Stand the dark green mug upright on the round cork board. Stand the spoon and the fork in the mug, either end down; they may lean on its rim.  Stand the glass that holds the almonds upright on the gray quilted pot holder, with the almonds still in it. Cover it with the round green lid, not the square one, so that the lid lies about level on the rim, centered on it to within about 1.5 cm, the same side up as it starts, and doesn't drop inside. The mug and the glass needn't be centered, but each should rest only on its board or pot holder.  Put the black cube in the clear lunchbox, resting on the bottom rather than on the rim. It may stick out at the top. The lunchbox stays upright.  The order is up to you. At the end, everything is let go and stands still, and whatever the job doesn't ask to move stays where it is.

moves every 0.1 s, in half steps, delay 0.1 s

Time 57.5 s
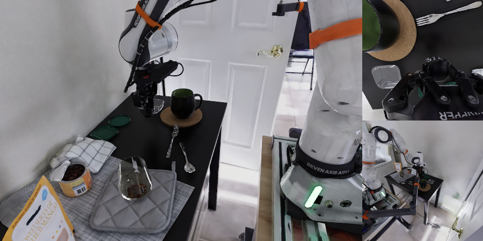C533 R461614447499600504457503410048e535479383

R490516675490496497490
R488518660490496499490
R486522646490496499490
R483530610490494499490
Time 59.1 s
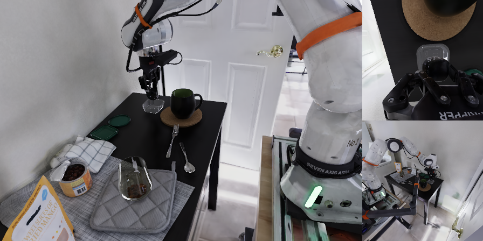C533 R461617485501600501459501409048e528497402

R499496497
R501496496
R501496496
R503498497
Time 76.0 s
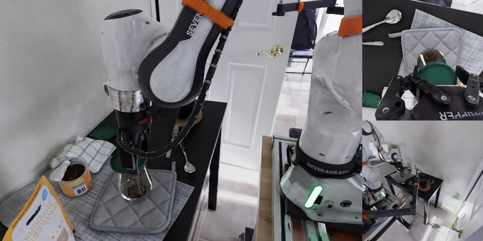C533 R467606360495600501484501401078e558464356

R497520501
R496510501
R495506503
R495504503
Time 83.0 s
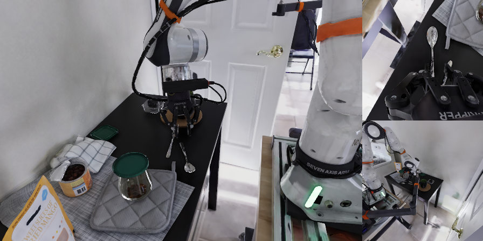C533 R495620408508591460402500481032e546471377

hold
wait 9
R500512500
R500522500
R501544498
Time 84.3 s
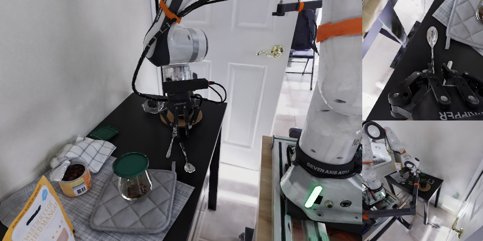C533 R495620407508591460402500481024e546471377

R498562499
R497572503
R495574503
R492560504
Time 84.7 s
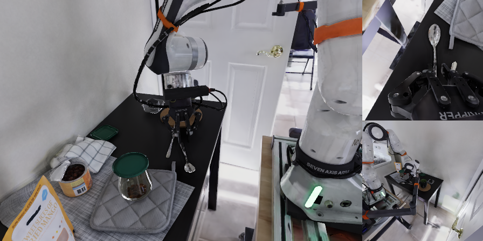C533 R496627407508591459402501481024e542474379

R492546506
R490528505
R492514506
R492506506
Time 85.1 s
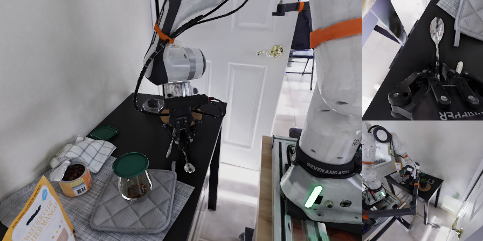C533 R496633407510591459402501480024e537477382

R492504506
R494504505
R495504503
R497504501
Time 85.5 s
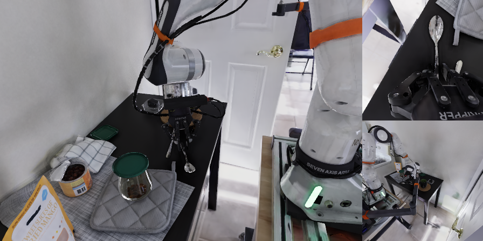C533 R495634407509591460402501480024e537478382

hold
R504502501
R504500499
R504500499
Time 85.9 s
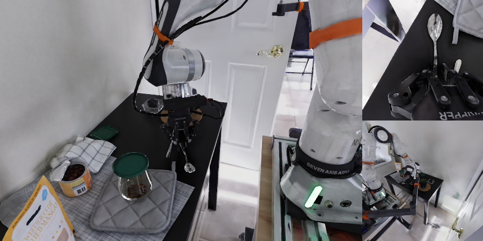C533 R494634407508591460402500481024e537478383

hold
hold
hold
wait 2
R500496500500500500476
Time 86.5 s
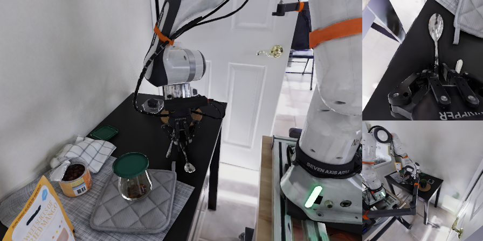C533 R495635407508591460402500481024e537478383

R500496500500500500476
R500496500500500500479
R500496500500500500488
R500496500500500500491
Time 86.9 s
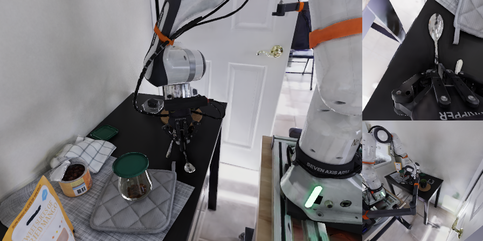C533 R495635407508591460402500481009e537478383

R500496500500500500491
R500496500500500500491
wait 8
R503482499
R501464503
R500424513506490508491
R502390521512480516491
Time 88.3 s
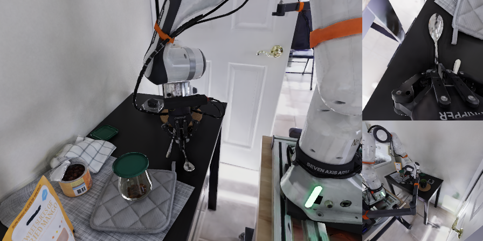C533 R494632408507592461402499481009e539476381

R503356532523460532491
R505332537530446545491
R507326538537436555491
R509330538544430562491
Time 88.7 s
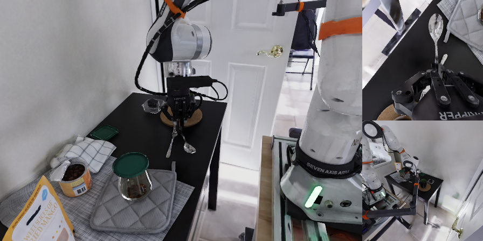C533 R492614414498596471408487462009e553468374

R512344541547428565491
R513356546549428565491
R509370559548428567491
R500380569546428567491
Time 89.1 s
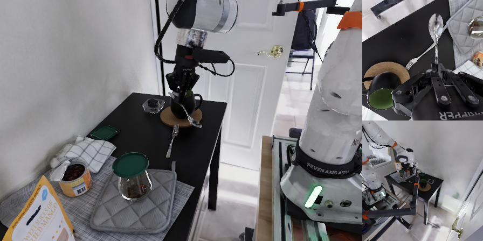C533 R492591421474596487435473429009e576462361

R491400589546428567491
R483420602545432564491
R484450587536448547491
R479470602533452542491
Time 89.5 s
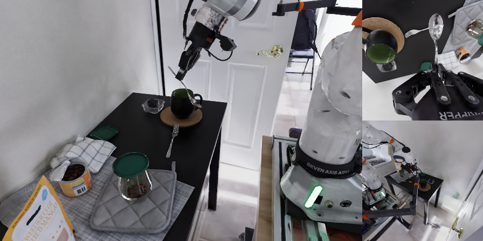C533 R492576431447584492473474407009e591463359

R475484593528462532491
R473492609529458534491
R477498602528466525491
R477502623530464526491
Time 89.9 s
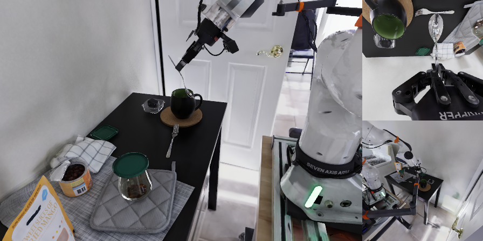C533 R491573442431572490497483402009e591463366

R474506637530464524491
R477512629528470517491
R480522617525476508491
R480528584520484496491
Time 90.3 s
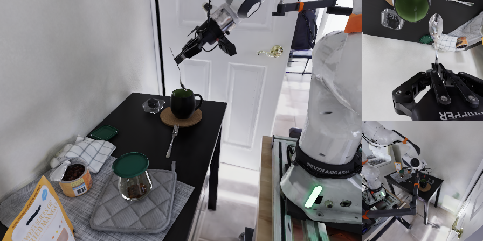C533 R490570455421560486513493401009e577463373

R483526555513490491491
R488520538509494492491
R493508529508496496491
R494502525507496498491
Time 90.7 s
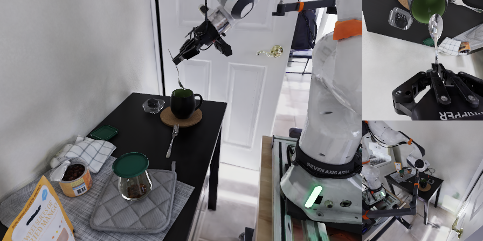C533 R488574460423561485517497402009e564465376

R496500526505498497491
R497502522
R497504516
R500506508
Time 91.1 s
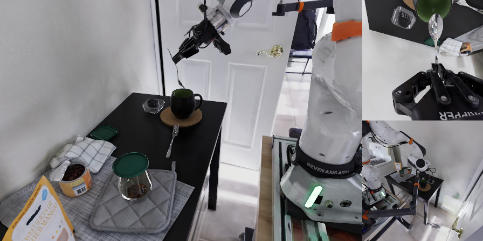C533 R488573463423562485518499402009e562466376

R501504503
hold
hold
R501496498
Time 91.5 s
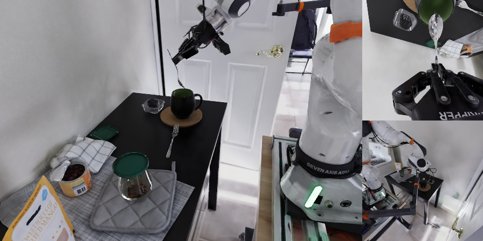C533 R487574464424563485518500402009e559466377

R499496497
R499496497
R499496497
R499496496
R499496496
R499496497
R499510496
R499524496
R499554496
R501584496
R503618499
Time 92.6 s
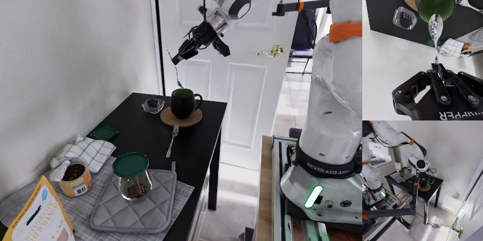C533 R487575463422561486518500402009e558467377

R504640501500498494491
R505638504500498492491
R505628506500498492491
R504598508500498494491
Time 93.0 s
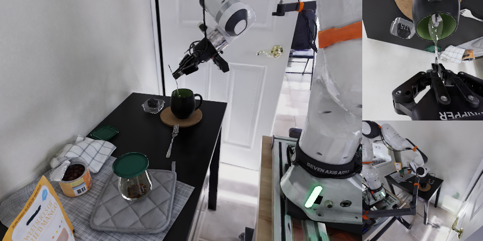C533 R487591462422561486518500402009e547472382

R501570511
R501544511
R499526510
R500516508
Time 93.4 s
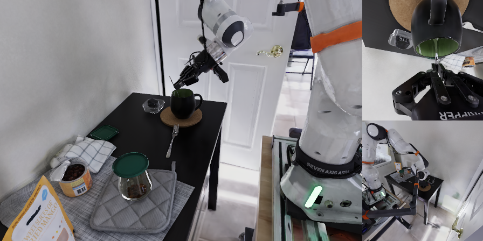C533 R488600462423562485518500402009e540477385

R500512506
R501512504
R501512503
R501510503
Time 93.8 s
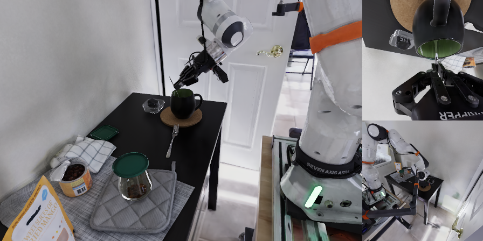C533 R487601463423562486518500402009e539478386

R500508500
hold
hold
hold
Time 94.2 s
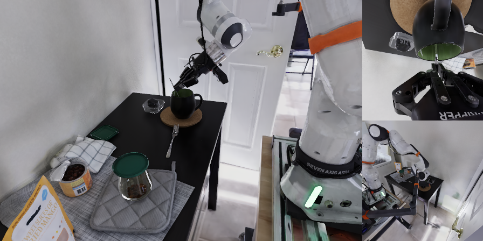C533 R487602463423563485519500402009e538478386

hold
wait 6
R500496500500500500517
R500496500500500500517
R500496500500500500517
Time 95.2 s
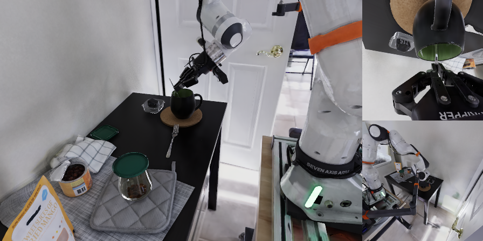C533 R487602463423563485519500402013e538479387

R500496500500500500508
R501498498
hold
hold
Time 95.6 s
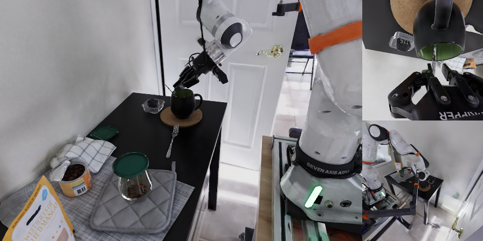C533 R487602464423563485519500402026e538478386

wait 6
R515486500
R525470501
R532436478507492492500
R533408454515484484500
R510396413531468468500
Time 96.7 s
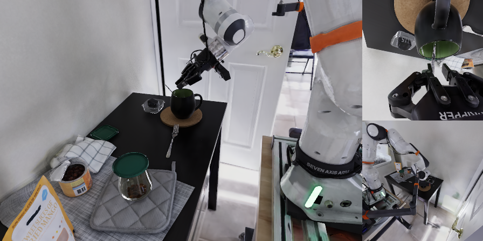C533 R491598464425565485521502402026e543476384

R488398383540458460500
R472418393537464469500
R463440384542460471500
R472464382546454466500
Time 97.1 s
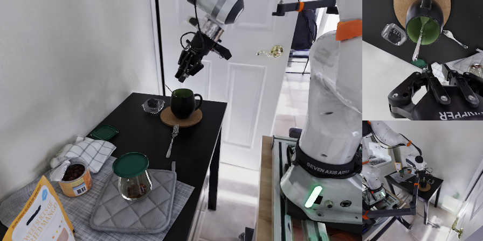C533 R491587451444582484542511410026e564465373

R482480409538466472500
R477506413544460467500
R485534420550456461500
R490572426560448449500
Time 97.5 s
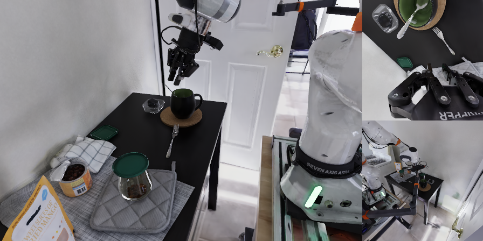C533 R487584436462592491565519426026e579463369

R485598426563444444500
R484624436564442442500
R486638452560444443500
R485616474544460459500
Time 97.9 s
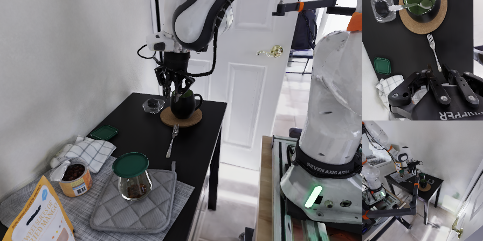C533 R486595423489598515588516456026e573462365

R481616480536464465500
R478616483535466467500
R476602488529474475500
R475590486520484481500
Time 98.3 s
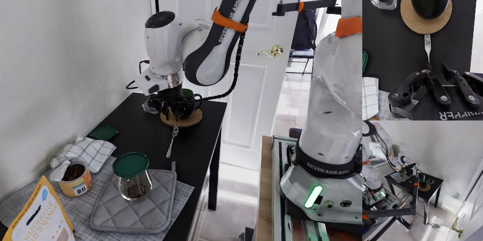C533 R486610417503594533597505478026e558465366

R475562494512492489500
R476538503508496494500
R481520507505500497500
R486512506
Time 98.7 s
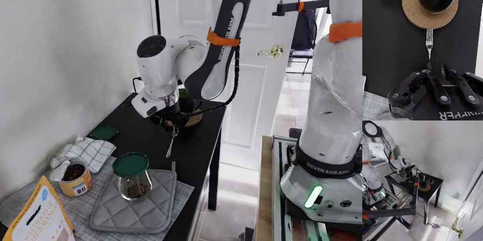C533 R485618415506592538599500484026e548468367

R488510505
R489512503
R491512501
R494510500
